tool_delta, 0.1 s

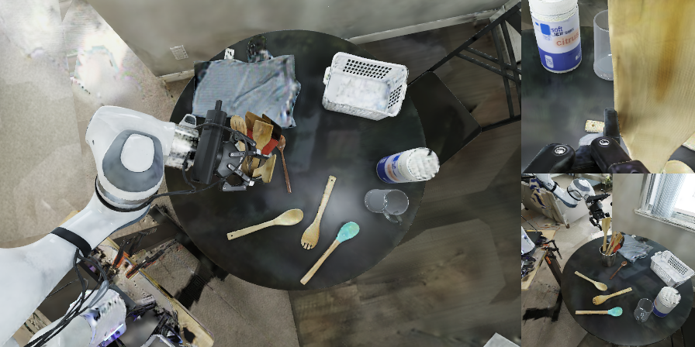R 3 599 56, 86 48 -19, -22 0 -98, 52. Camera 1005, 0 100 8, 100 0 0

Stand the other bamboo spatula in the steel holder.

R498481494501507503460
